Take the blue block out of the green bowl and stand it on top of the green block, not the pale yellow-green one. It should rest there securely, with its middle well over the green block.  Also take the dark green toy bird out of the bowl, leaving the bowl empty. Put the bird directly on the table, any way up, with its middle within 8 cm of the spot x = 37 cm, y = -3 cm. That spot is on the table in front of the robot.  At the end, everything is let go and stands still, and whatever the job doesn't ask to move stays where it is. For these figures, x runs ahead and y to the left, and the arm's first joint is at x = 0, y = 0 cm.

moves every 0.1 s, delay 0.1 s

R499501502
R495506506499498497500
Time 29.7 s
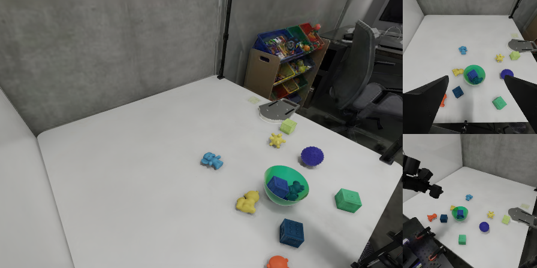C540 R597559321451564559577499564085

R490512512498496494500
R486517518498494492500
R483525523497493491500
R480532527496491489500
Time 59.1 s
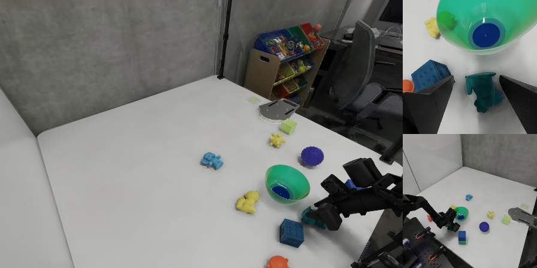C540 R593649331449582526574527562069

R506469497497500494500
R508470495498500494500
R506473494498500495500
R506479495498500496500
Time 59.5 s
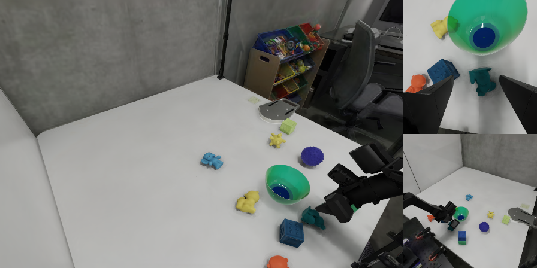C540 R596637330456587522576523561069

R504487497
R501495499
hold
hold
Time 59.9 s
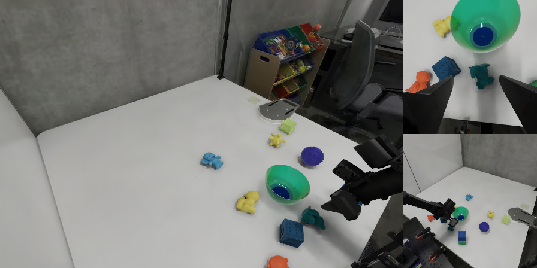C540 R597633328458589521577522560069

hold
hold
hold
hold
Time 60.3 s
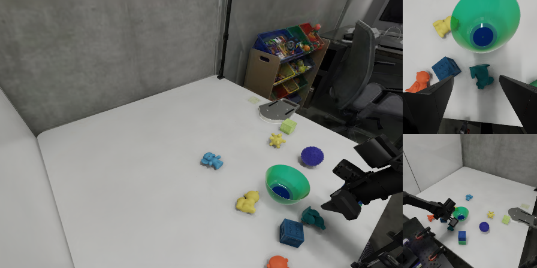C540 R597633328458588521577522560069

hold
hold
hold
hold
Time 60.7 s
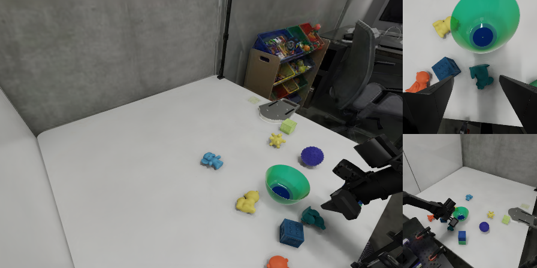C540 R597633329458588521577522560069

hold
hold
hold
hold
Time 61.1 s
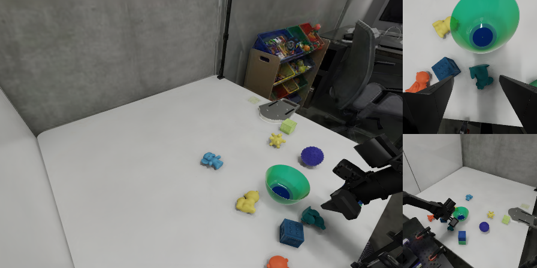C540 R597633329458588521577522560069

done
